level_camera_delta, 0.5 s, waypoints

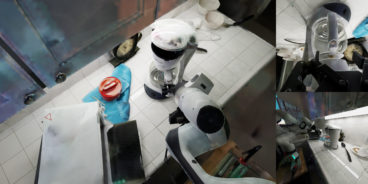R 142 677 392, -9 69 71, -99 0 -12, 76. Camera 907, -1 89 46, 100 1 0

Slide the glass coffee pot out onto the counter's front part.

R494548545500499500479
